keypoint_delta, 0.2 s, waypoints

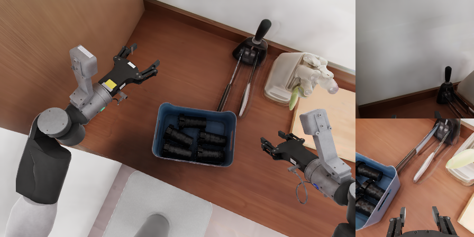R 265 615 108, -27 76 59, 94 7 33, 48. L -85 525 307, 63 17 76, 77 0 -64, 70. Camera 770, 0 97 26, 100 0 0

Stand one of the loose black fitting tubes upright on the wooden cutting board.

R460487528495518460477515479 L489527461508496487515494495
